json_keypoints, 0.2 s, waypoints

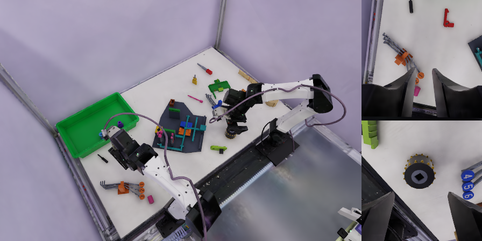R 166 -174 90, 13 22 -97, 88 -47 1, 87. L 272 364 213, 65 15 -75, 22 -98 0, 29. Camera -167 411 1055, 45 -33 -83, -60 -80 0
{"right": {"points": [150.0, -200.2, 205.5, 118.6, -148.2, 88.9, 213.3, -198.9, 90.3]}, "left": {"points": [193.8, 346.4, 302.5, 277.0, 339.9, 212.8, 266.3, 388.0, 212.9]}}

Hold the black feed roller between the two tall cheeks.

{"right": {"points": [147.1, -200.8, 202.3, 112.9, -148.6, 86.5, 208.3, -198.0, 86.0]}, "left": {"points": [194.9, 347.3, 301.6, 277.0, 339.8, 210.9, 266.6, 388.2, 211.0]}}
